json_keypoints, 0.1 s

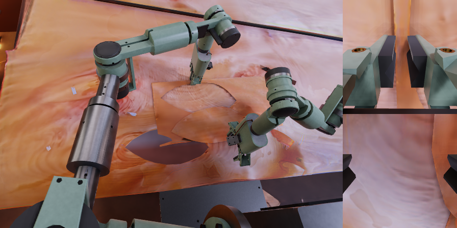R 245 1 14, 5 2 -100, 100 5 5, 75. L 544 101 20, 6 1 -100, -100 1 -6, 11. Camera 38 296 755, 43 -11 -89, -11 -99 6
{"right": {"points": [239.9, -1.2, 133.6, 197.8, -1.1, 11.5, 293.0, 3.3, 15.9]}, "left": {"points": [536.6, 99.3, 139.3, 528.5, 100.7, 18.6, 559.4, 100.3, 20.5]}}

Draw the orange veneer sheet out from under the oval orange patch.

{"right": {"points": [226.9, 10.8, 132.1, 188.4, 3.6, 9.0, 282.9, 15.0, 15.8]}, "left": {"points": [536.8, 99.2, 139.6, 529.9, 100.5, 19.0, 557.9, 100.1, 20.6]}}
